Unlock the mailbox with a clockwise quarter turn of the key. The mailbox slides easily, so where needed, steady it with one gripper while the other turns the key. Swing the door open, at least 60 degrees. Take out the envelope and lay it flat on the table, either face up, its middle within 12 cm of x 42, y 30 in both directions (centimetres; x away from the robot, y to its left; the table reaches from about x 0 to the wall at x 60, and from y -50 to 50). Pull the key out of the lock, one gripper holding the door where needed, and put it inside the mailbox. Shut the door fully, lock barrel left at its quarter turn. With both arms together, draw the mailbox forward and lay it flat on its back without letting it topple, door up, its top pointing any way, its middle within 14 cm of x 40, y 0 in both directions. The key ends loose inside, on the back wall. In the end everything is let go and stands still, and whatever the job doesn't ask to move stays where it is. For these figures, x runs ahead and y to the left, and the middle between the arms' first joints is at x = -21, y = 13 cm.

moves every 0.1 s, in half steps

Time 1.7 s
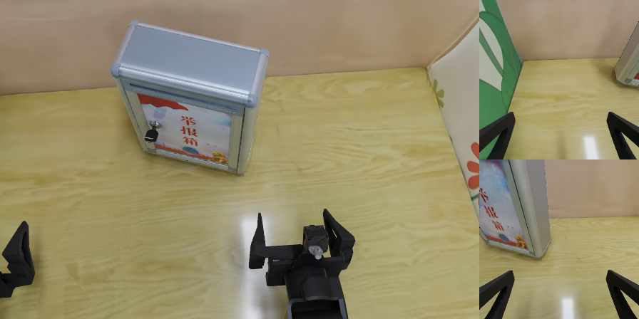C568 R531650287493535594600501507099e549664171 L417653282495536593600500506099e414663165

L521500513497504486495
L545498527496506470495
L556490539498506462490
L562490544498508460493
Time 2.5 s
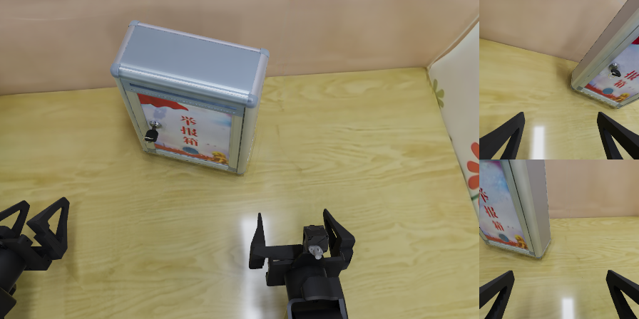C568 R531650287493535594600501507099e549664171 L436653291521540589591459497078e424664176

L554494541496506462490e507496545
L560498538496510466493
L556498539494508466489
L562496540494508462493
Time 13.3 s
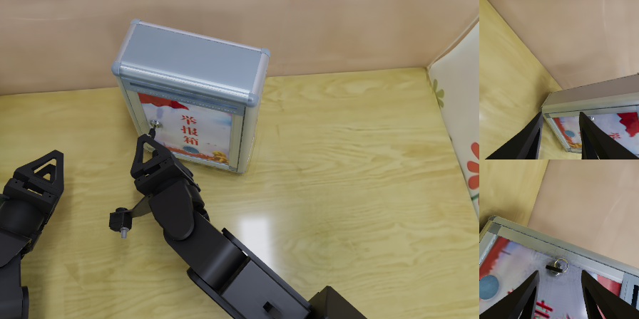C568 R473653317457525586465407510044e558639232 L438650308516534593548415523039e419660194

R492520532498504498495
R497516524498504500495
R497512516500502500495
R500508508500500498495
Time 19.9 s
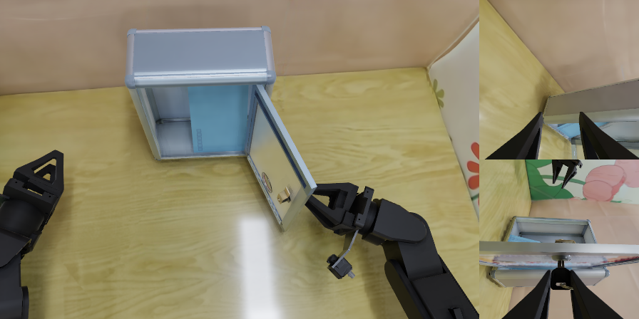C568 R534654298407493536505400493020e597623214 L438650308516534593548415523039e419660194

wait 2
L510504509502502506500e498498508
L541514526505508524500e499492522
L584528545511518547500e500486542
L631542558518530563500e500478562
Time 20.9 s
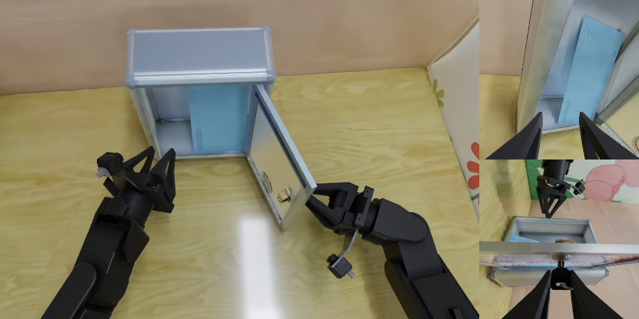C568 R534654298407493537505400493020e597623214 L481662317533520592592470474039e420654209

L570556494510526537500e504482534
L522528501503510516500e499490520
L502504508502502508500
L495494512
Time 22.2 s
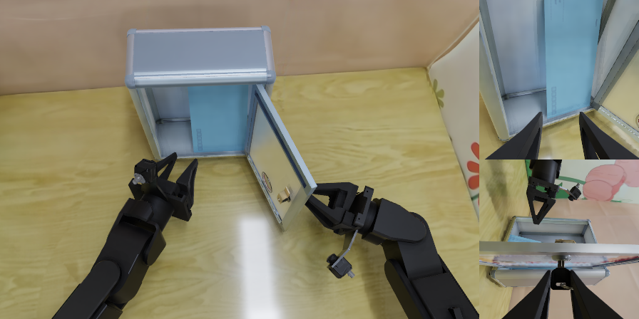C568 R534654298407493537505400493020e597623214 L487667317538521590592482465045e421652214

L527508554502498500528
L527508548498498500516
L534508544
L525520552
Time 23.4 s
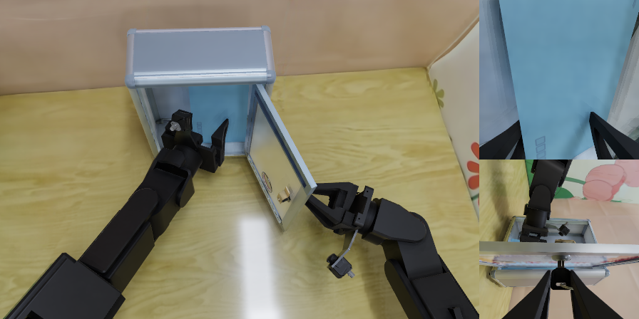C568 R534654298407493537505400493020e597623214 L499673340541521589591484462058e439631239

L503502484502510502482
L495504480504510506489
L487514477504514508482
L489520475504518508488
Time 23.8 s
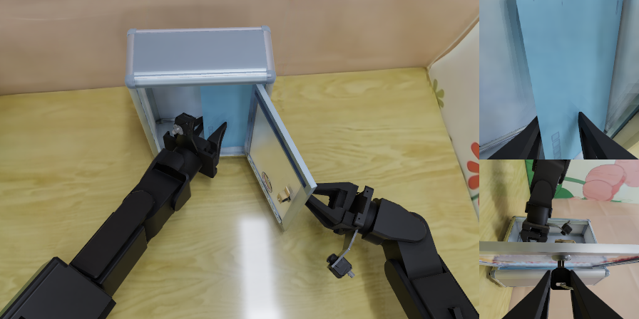C568 R534654298407493537505400493020e597623214 L500672337549521585587489452034e435632238

L495514482504518506483
L499512484502520504488
L503510490502522506483e487474521
L500510498502522506489e496462530
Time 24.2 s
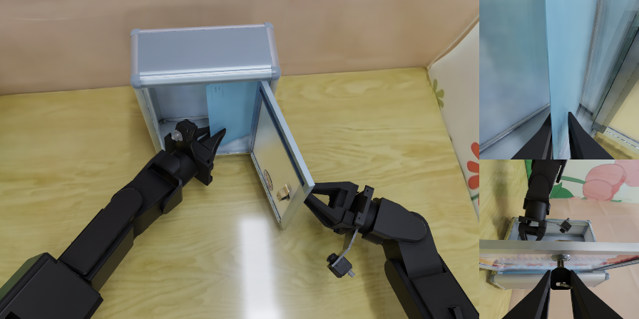C568 R534654298407493537505400493020e597623214 L503672333563520576578492438012e432629240

L494510504502522508493
L488512507502518508500
L490514505500512506493
L498512504498506504495
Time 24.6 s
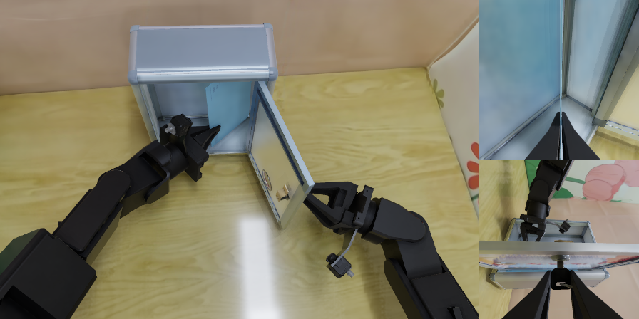C568 R534654298407493537505400493020e597623214 L501673335571520568570495428001e434622245

L500496500
L498480498
L500466492
L493472488500498492500
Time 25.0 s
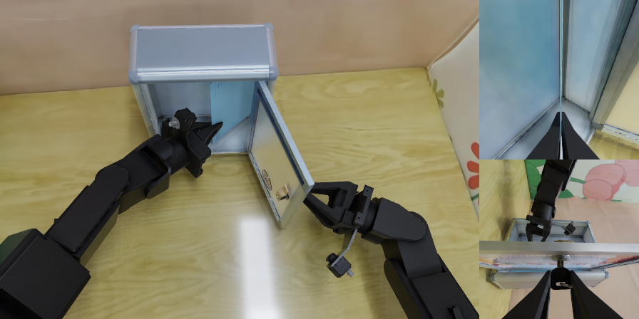C568 R534654298407493537505400493020e597623214 L502669335571523567569498428001e430623244

L495482478498490492500
L498486468497486490500
L495492456495484486500
L491492455495480486500
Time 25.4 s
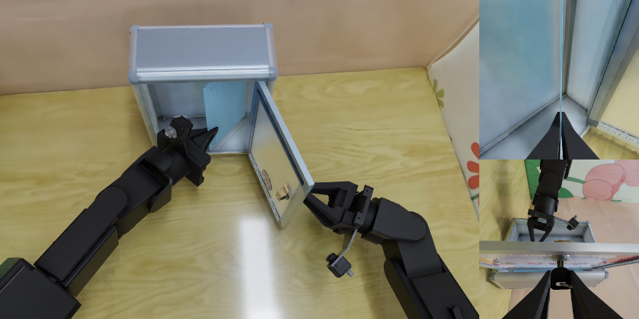C568 R534654298407493537505400493020e597623214 L500668331563524574576495436001e424631238

L487488447495478484500
L484486439493476482500
L480486427491478475500
L478482423492482473500e470556424
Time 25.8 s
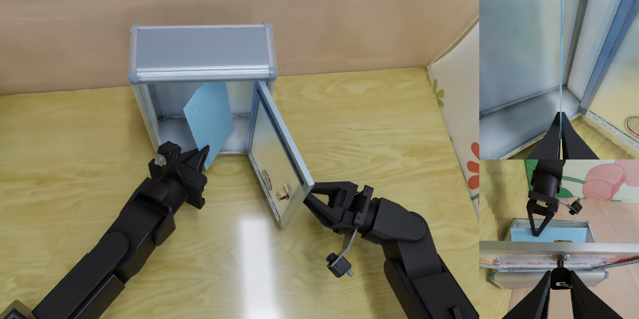C568 R534654298407493537505400493020e597623214 L496667321551522583586485451001e420644225

L483486445495488480500e477534449
L483484445497488484500
L478486437491482479500
L488492437493490480500
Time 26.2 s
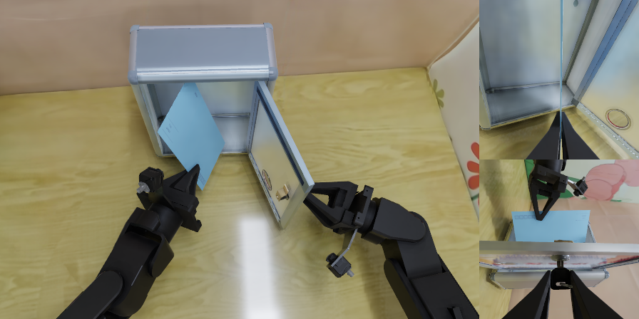C568 R534654298407493537505400493020e597623214 L492664311543520588589473463001e417651215

L483498443493490482500
L471490452493484484500
L477488447493486482500
L490498461495492488500
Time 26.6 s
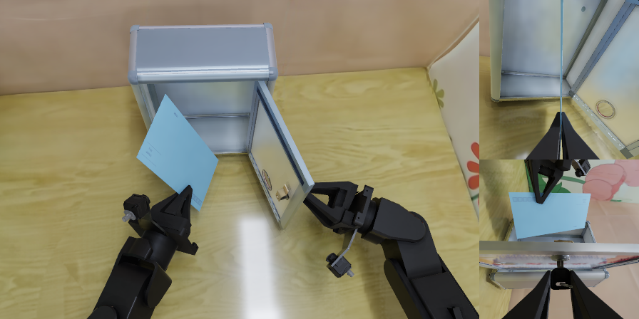C568 R534654298407493537505400493020e597623214 L489663300537520591588462473001e417656204

L488496471497494490500
L485494475497492490500
L490496469497492490500
L494502472497494490500
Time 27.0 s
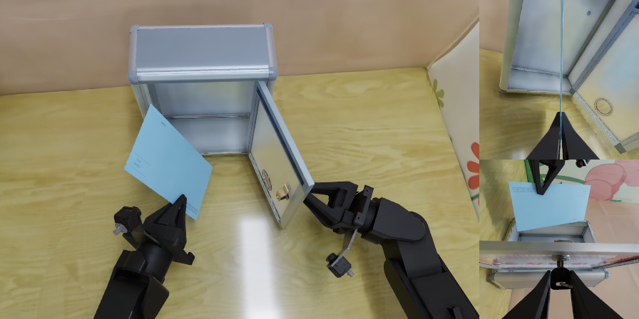C568 R534654298407493537505400493020e597623214 L487663296533520592588457478001e418658199

L493498476496496492500
L491496479496494492500
L493496480496494492500
L495500480496496492500
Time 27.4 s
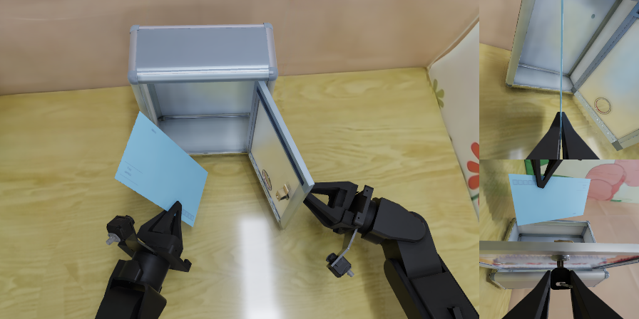C568 R534654298407493537505400493020e597623214 L485662294531521593587455481001e418660196

L499498482498498492500
L499498488498498494500
L500498492
L500498492
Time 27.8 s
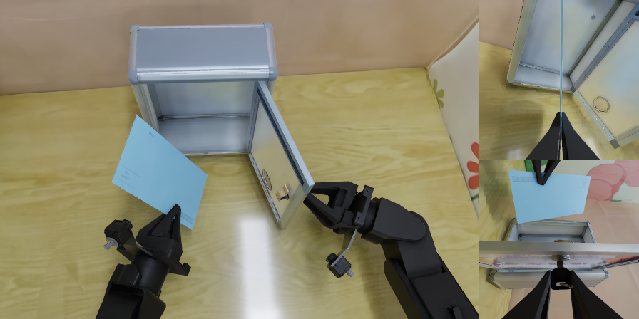C568 R534654298407493537505400493020e597623214 L485662292530521593587454482001e418660194

L502500492
L502500492
L502502492
L502500494
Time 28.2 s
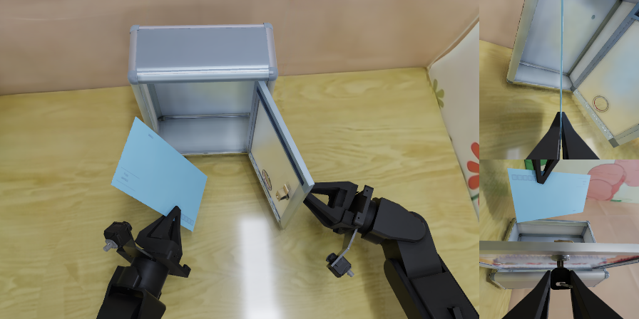C568 R534654298407493537505400493020e597623214 L485662292530521593586453482001e418660194

hold
hold
hold
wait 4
L472502496493492486500
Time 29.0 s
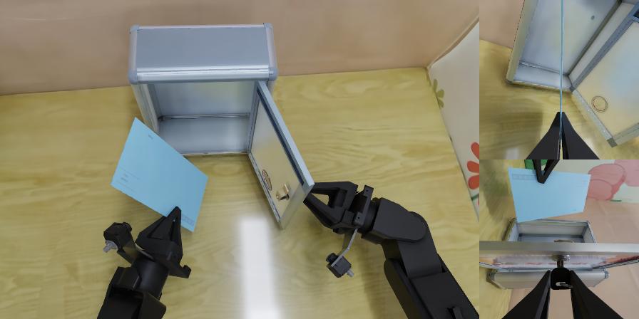C568 R534654298407493537505400493020e597623214 L485662291530521593585450484001e418661192

L444502493488486473500
L427502488488482471500
L424500490490484471500
L422498491490484473500
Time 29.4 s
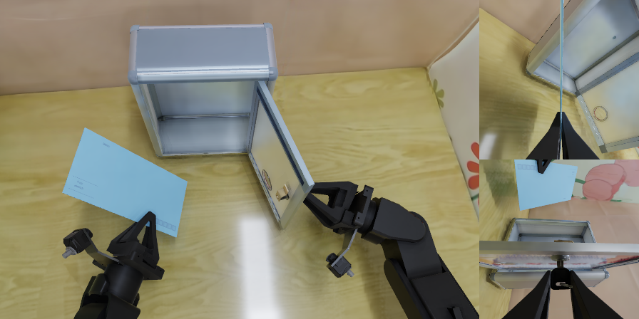C568 R534654298407493537505400493020e597623214 L473663289525525594572430499001e418663183

L422498491488482473500
L422498489488482473500
L422500489490482473500
L424502494490482473500
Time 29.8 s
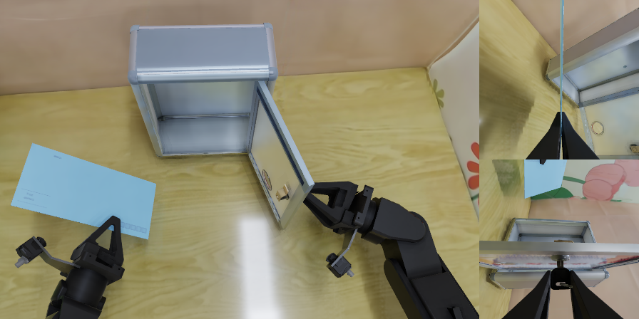C568 R534654298407493537505400493020e597623214 L460663287520528594557419512001e417664176

L428504498488482471500
L436506504488484469500
L439510511488484471500
L441522523488482473500
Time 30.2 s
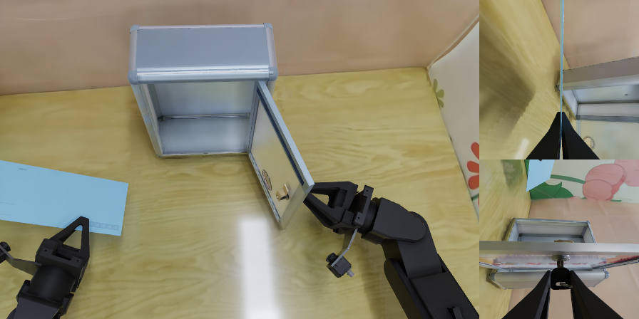C568 R534654298407493537505400493020e597623214 L445666288516534593532410528001e420664172

L448530537488482471500
L459540552488484473500
L464542562487486477500e505496556
L475534551491490483500e493494548
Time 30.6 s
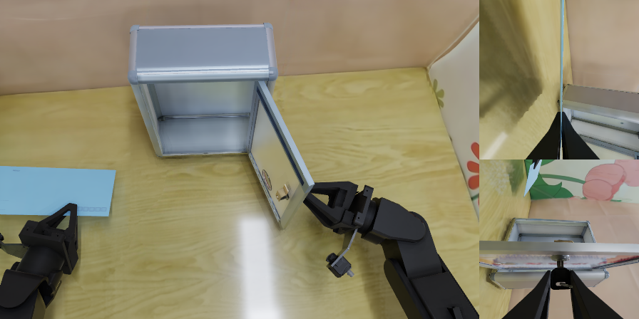C568 R534654298407493537505400493020e597623214 L439672296514539591510408538001e423664178

L479532547494494494500
L481538547494496494500
L485540551496498498500
L491534550
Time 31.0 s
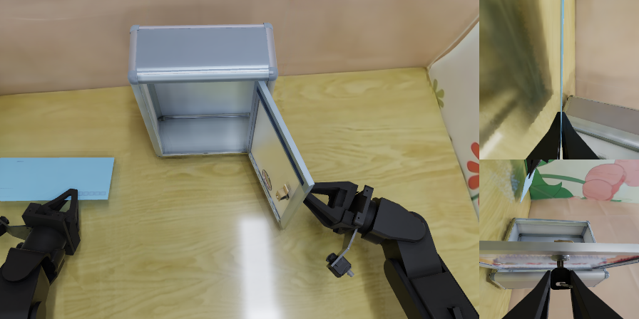C568 R534654298407493537505400493020e597623214 L436678303513540591506408539001e423663184

L494524528
L495512514e485494515
L494500508498500500528
L494496508500500504528
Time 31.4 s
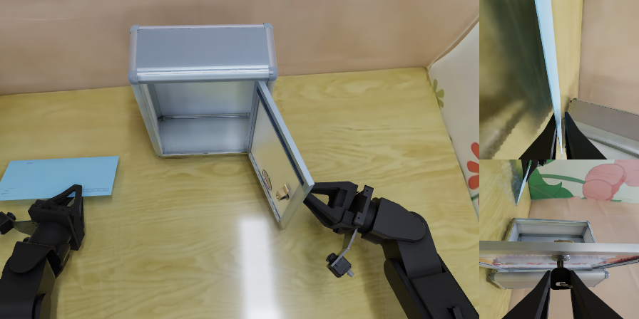C568 R534654298407493537505400493020e597623214 L437681306513541590504409541008e423663187

L491492510502500504520
L493492510
L492494508
L492500504
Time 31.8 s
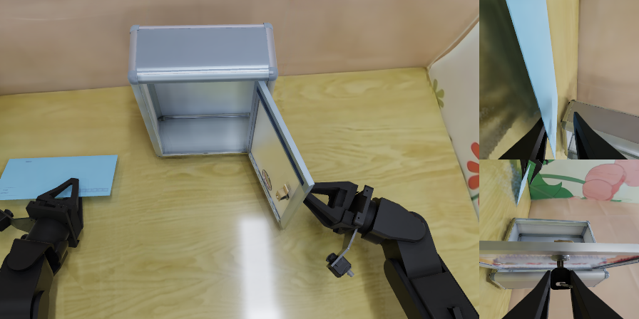C568 R534654298407493537505400493020e597623214 L436680307512541590505409541027e422663187

L496502500
L502500470500500500505
L503496440500500500505
L503498442
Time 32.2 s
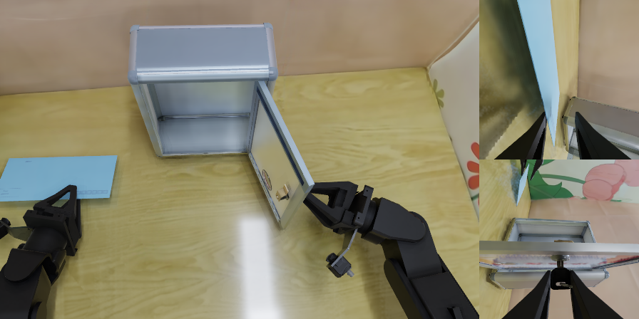C568 R534654298407493537505400493020e597623214 L436680301512541590505409541030e422663183

L504502438
L502490434e488506437
L501488444e485504445
L514456459504504500508
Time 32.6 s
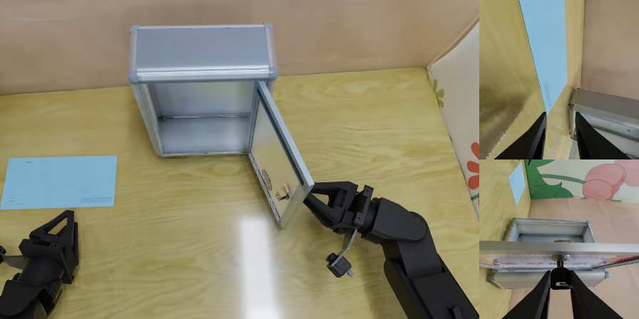C568 R534654298407493537505400493020e597623214 L436680291512543590505410542032e421664173

L528408472510506497508
L548368493522510495507
L558378503520510493500
L570400528518512493500
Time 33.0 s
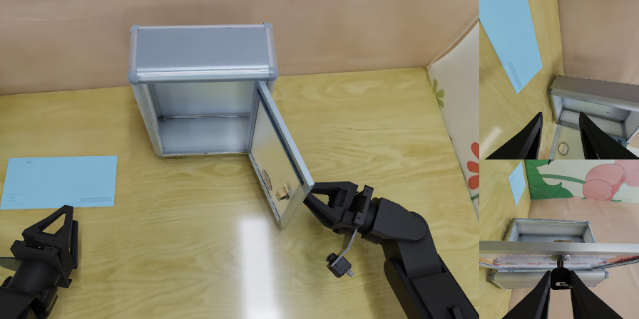C568 R534654298407493537505400493020e597623214 L442664289517536592507407535039e421664173

L579400553523512491500
L585404561523514491500e519490581
L581418559519514491500e515486581
L579432559514514493505
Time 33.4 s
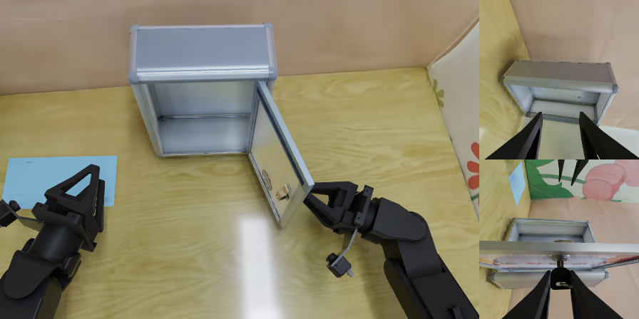C568 R534654298407493537505400493020e597623214 L458643302528519594506402518040e424662190

L579432561514512493505
L587428559517514491505
L585430559517514491500e519470581
L581434559514512493500e511464583
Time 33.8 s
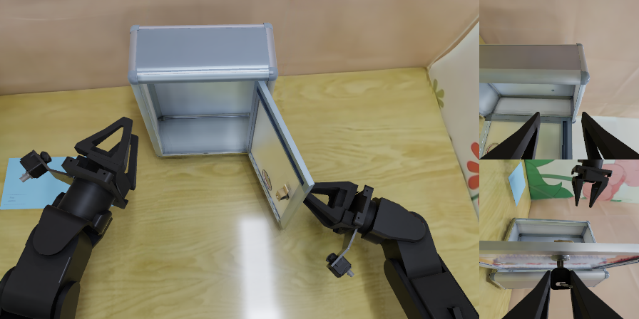C568 R534654298407493537505400493020e597623214 L472628314536505593502400505044e428657205

L579436561514512497500
L550462535506508494500
L529492510498504496500
L514508495
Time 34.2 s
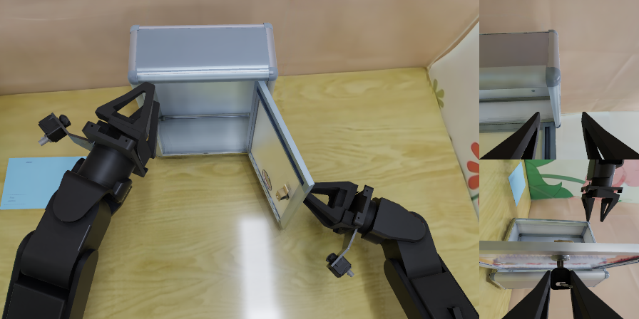C568 R534654298407493537505400493020e597623214 L479620321539499592501400499044e430652215

L510510495
L510508495
L510508495
L510508495
L508506496
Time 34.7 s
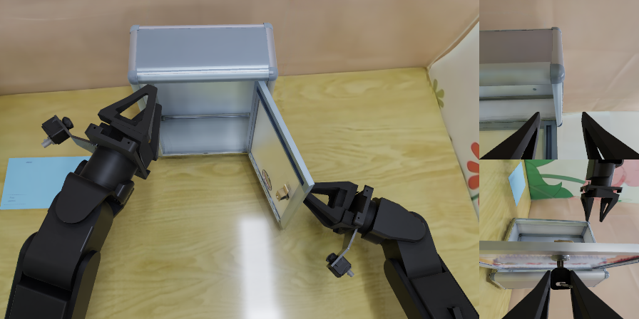C568 R534654298407493537505400493020e597623214 L480621320540500592501400500044e430653214

L504502498
hold
hold
L509498519
L518498535
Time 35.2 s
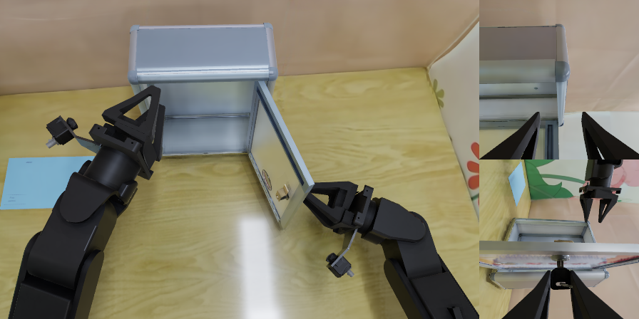C568 R534654298407493537505400493020e597623214 L481622321540501592500400501044e431652215

L523496549500502500496
L521484551e487464553
L515488545502500500489e479464549
L508496539504500508492
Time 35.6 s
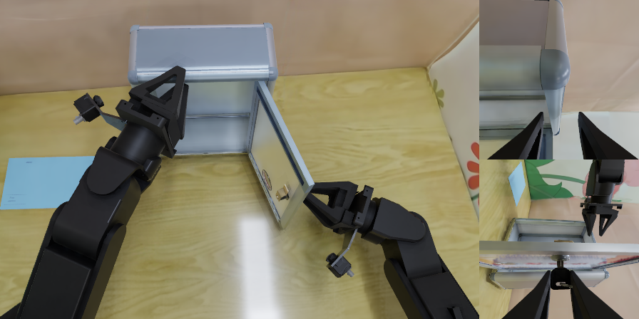C568 R534654298407493537505400493020e597623214 L489620328543499590497400500037e432647222

L488506533502498506493
L484504527
L485496519e473482522
L487490515e467480522
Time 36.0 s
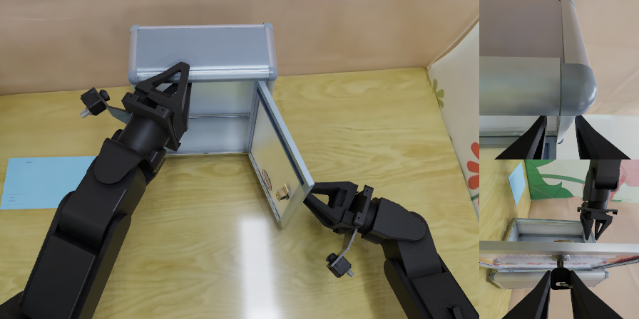C568 R534654298407493537505400493020e597623214 L490622332543500590497400501030e431645225

L483490511504498508471
L481494511502498504471
L486492507502498502485
L484496507502498502490
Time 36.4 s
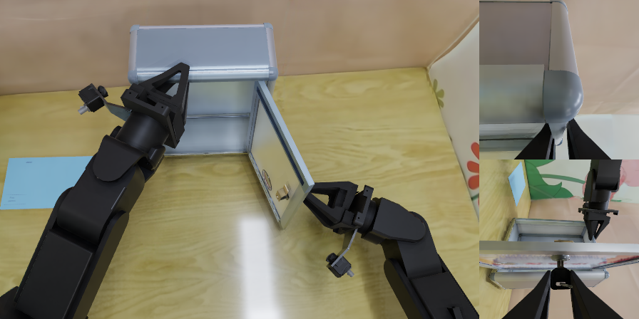C568 R534654298407493537505400493020e597623214 L489621332542499591498400500011e429644227

L484496507502498502490
L484496507502498502490
R500500500502498500500 L484508507
R502500502504496500500 L486522507
R506502504506496500500 L490522505
